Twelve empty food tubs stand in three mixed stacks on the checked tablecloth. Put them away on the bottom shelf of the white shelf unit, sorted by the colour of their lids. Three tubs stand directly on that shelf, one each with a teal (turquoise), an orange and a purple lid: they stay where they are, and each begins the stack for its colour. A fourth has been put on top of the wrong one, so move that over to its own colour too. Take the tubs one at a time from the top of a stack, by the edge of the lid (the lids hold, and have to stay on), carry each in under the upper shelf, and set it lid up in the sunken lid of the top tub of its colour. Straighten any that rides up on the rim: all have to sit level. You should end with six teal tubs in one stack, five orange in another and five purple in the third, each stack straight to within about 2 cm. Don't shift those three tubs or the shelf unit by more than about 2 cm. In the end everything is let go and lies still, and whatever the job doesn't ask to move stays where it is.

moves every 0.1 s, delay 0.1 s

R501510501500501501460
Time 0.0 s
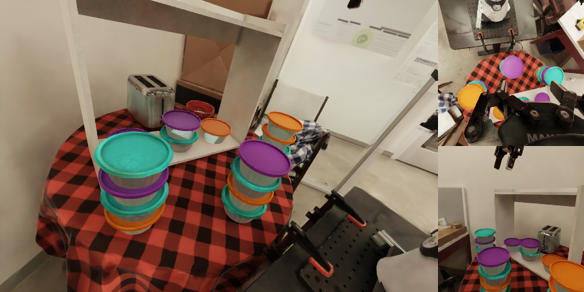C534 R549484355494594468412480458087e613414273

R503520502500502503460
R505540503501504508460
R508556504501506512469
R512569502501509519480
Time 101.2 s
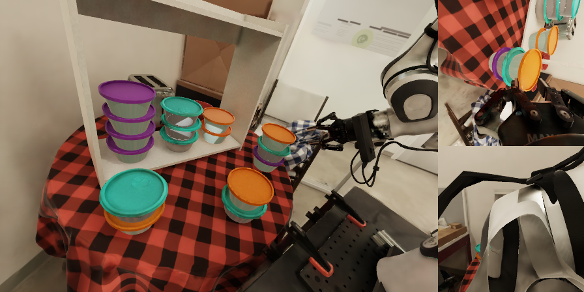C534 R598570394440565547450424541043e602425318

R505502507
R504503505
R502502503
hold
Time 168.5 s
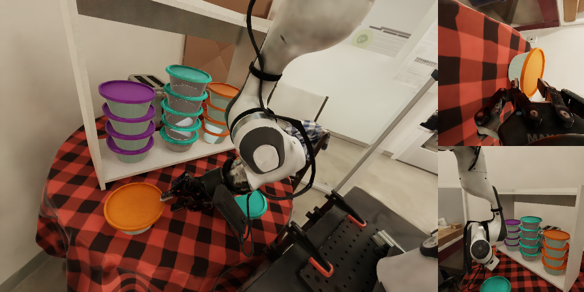C534 R486606327421561492439421495043e549451316

R493517503
R495514503
R496512503
R497512503
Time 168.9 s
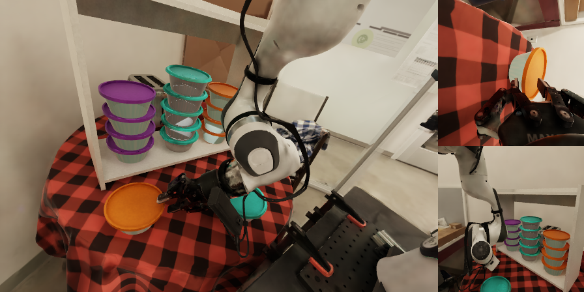C534 R485608327421561492439421495043e548454316

R497511503
R498511502
R498509501
R499505501
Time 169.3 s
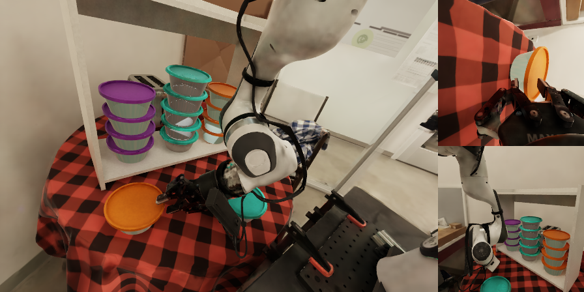C534 R484610327421561492439421495044e547455316

R500502501501499501460
R500499501502499501460
R501497501501499501460
R501497501501499501469
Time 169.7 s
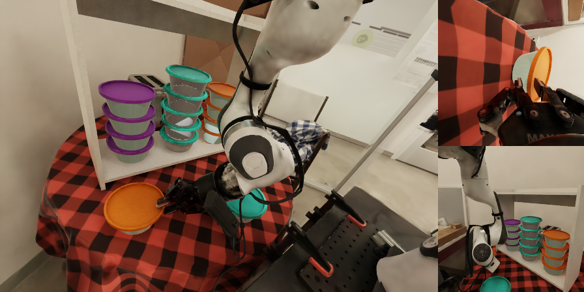C534 R484612327421561492439421495025e546457317

R501497501500500501479
R502499501500500500487
R502499501500500500488
R502499500500500500488
R502499500
R502499500
R502499499
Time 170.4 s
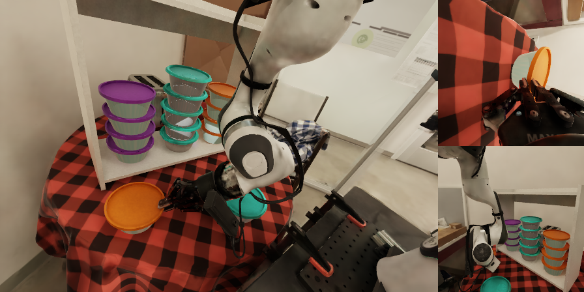C534 R484611328421561492439421494012e546457317

R501498499
R501493499
R501487499
R501479499
R500471499
R499472499
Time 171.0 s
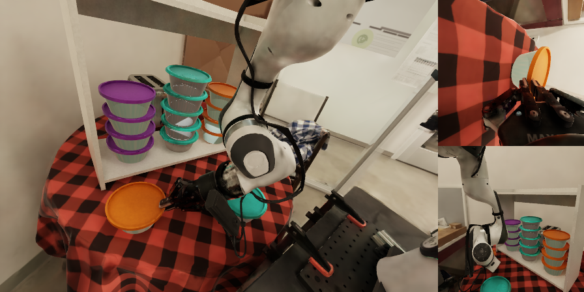C534 R484610328421561492439421494011e547456317

R498476498
R498482497
R498488496
R498490496
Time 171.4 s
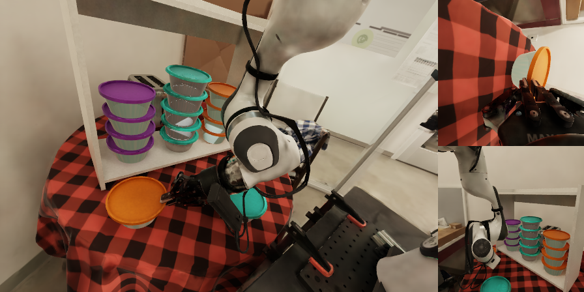C534 R485606329421561493439421493011e549452316

R498492496
R498493497
R499496499
R499498499
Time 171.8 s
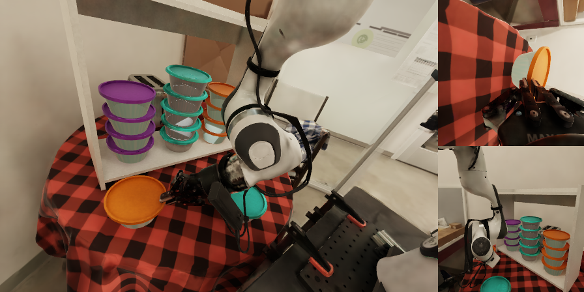C534 R484604328421561492439421493011e550450315

hold
hold
R500502500
hold
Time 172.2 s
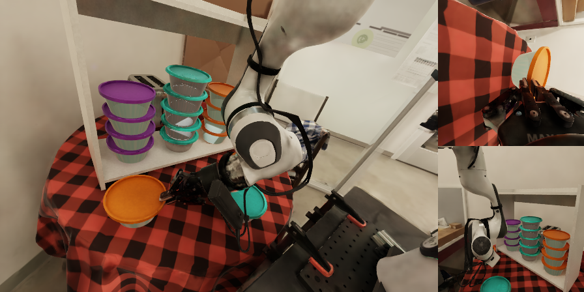C534 R484604328421561492439421494011e550450315

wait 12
R505493505
R510483510
R522466519500502500490
R532448526500504501490
R542431532500507501490
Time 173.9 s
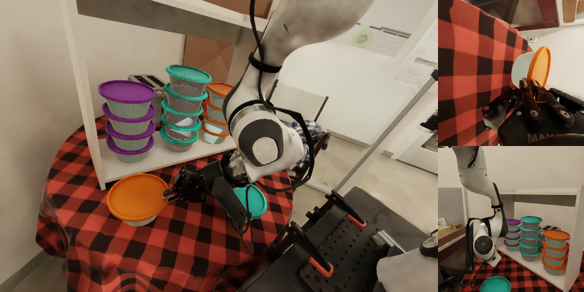C534 R487602330422562491439421494011e552447315

R548421534500508502490
R551416534500509502490
R552415532500509502490
R552417530500510502490
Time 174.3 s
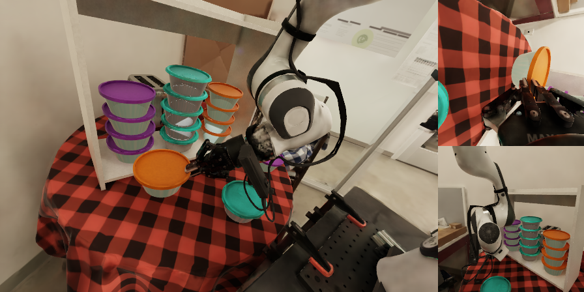C534 R498585341422562496438422498011e565434311

R551418530500511502490
R551421531501512503490
R550422533501512503490
R549425536501513503490
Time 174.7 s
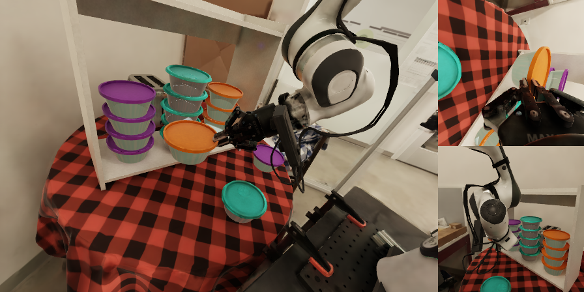C534 R512565353422563504438422503011e584422302

R548427539500514503490
R546431544500515504490
R545434547500516504490
R541442554501516503490
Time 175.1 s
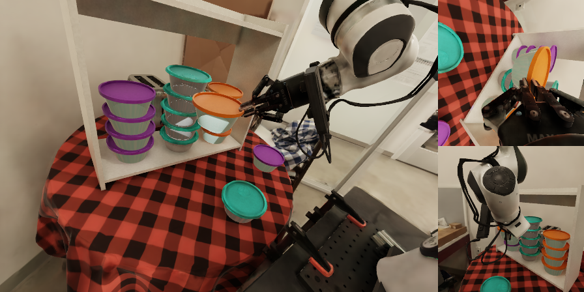C534 R525546367423562514439422512011e600416292

R537449559500516503490
R527462564500515503490
R519473570500515502490
R508489573500513501490
